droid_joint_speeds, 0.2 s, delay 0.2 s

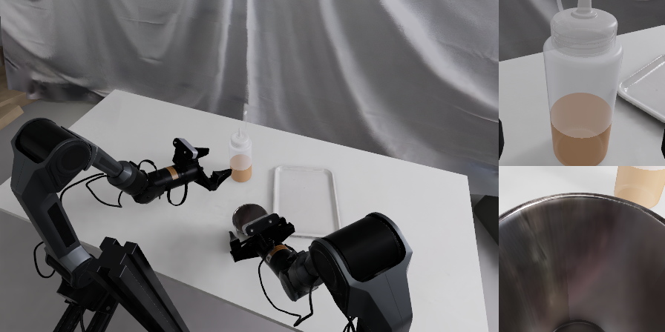R joints 40 109 -25 -1 -52 -2, 255 -1 76, 58 68 -45, 76 -65 0, 98. L joints -13 103 -27 19 -55 -8, 385 157 128, 85 -44 -29, -46 -89 -1, 99. Camera -108 -143 748, 62 25 -75, 37 -93 0

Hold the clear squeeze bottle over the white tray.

[-0.02, -0.21, 0.22, -0.02, 0.00, 0.01, 0.00, -0.03, 0.44, -0.32, 0.01, -0.11, 0.03, 0.00]
